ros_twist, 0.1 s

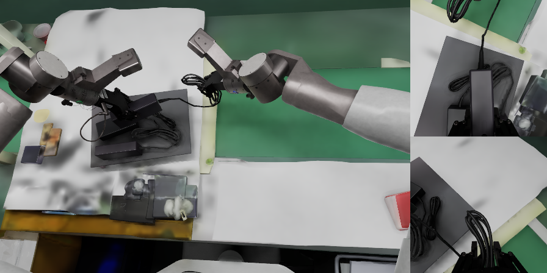R 550 82 211, 42 57 -71, 81 -59 0, 25. L 450 272 237, 18 -33 -93, -89 -45 -1, 32. Camera 148 -1 832, 35 11 -93, 4 -99 -10

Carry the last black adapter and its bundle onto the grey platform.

right_twist: {linear: {x: -0.006, y: 0.048, z: -0.017}, angular: {x: 0.01, y: 0.05, z: 0.10}}
right_gripper: {position: 0.000}
left_twist: {linear: {x: 0.030, y: 0.056, z: -0.014}, angular: {x: 0.02, y: 0.00, z: -0.03}}
left_gripper: {position: 0.000}
